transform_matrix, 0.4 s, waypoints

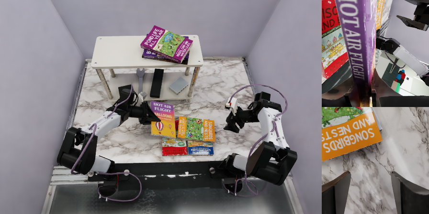R 216 -303 123, 30 59 -75, 89 -46 -1, 65. L 228 54 142, 10 -89 -45, 14 -43 89, 13. Camera -146 52 945, 49 -2 -87, -3 -100 0
right matrix: 0.348 0.888 0.301 0.216 0.660 -0.460 0.594 -0.303 0.666 -0.008 -0.746 0.123; gripper: 0.065
left matrix: 0.985 0.143 0.099 0.228 0.152 -0.433 -0.888 0.054 -0.084 0.890 -0.448 0.142; gripper: 0.013

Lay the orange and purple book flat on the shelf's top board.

right matrix: 0.351 0.886 0.302 0.216 0.661 -0.463 0.591 -0.303 0.663 -0.008 -0.748 0.123
left matrix: 0.995 0.055 0.082 0.225 0.096 -0.358 -0.929 0.055 -0.021 0.932 -0.362 0.168; gripper: 0.000
